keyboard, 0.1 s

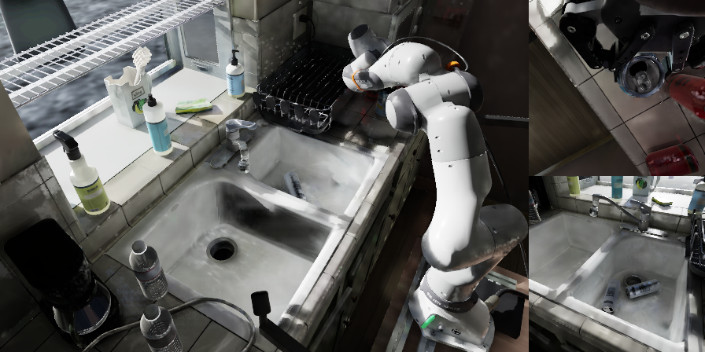R 471 804 1334, 51 83 25, -43 -1 90, 60. Camera 907, -1 68 73, 100 2 0

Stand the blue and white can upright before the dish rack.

> x14
